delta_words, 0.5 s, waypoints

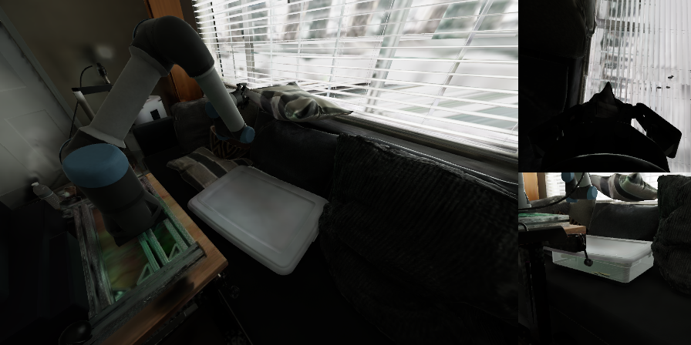R -72 259 1054, 52 2 85, -7 -100 6, 23. Camera 905, -4 61 79, 100 6 0

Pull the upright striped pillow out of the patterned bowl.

R right 12 down 30 away 12 tipaway 1 cw 1 tipleft 3 close 23
